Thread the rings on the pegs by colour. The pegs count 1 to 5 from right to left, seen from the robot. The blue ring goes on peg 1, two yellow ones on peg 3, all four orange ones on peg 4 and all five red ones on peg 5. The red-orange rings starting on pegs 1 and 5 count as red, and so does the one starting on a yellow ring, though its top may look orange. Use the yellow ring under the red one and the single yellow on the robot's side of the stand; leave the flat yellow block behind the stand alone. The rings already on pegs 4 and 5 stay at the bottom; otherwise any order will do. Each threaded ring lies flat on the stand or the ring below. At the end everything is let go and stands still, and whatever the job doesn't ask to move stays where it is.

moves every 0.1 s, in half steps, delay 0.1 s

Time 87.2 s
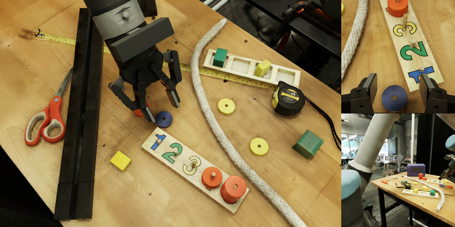C564 R493621317535579449418500443046

R430510703500526500500
R462506635500516500500
R487502561500508500500
R499502516
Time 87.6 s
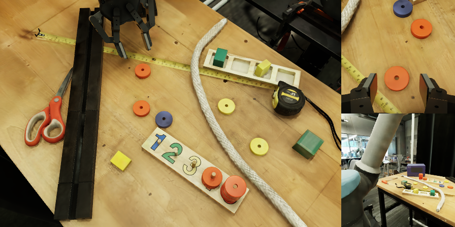C564 R480622350527579445410500456046

hold
hold
hold
R504510496
R505516492
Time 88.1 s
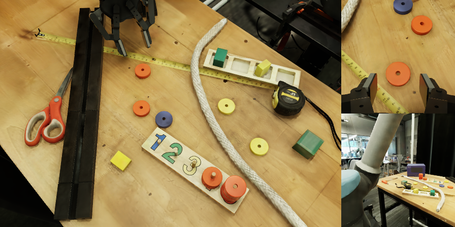C564 R480622351526579444410500457046

R505518490
R505518488
R507518489
R507520487
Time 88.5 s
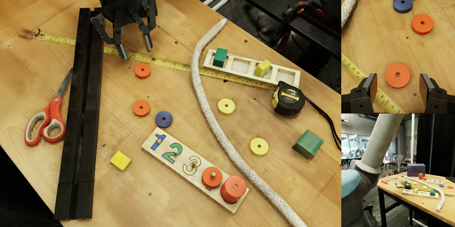C564 R481624349526579444410500457046

R507518489
R507518489
R507516491
R505516490
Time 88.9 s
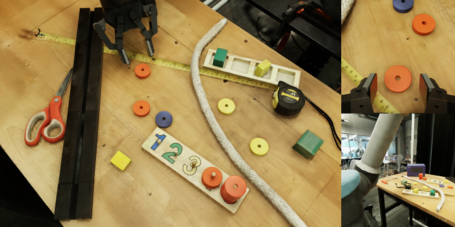C564 R482627348526579444410499457046

R505514490
R505514492
R507512493
R505512492
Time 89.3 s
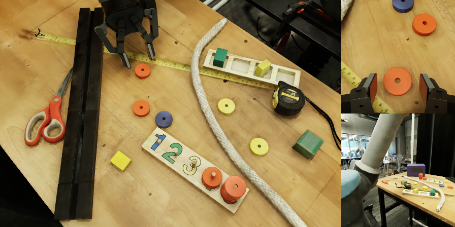C564 R482628347526579444410499457046

R505512492
R505512492
R505510494
R505510494
